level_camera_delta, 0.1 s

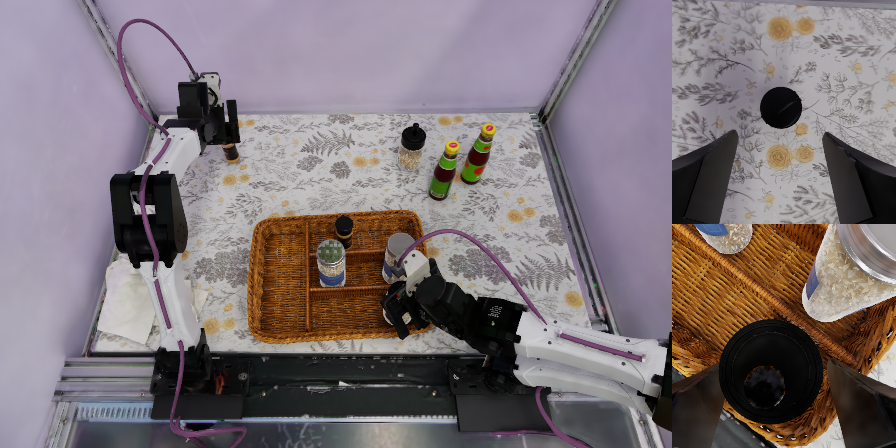R 122 872 324, -50 63 59, 76 -1 65, 83. L -311 819 751, -1 64 77, 100 -1 2, 73. Camera 953, -2 86 51, 100 2 0

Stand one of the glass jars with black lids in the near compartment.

R502474495501499501502 L499502499500500500499
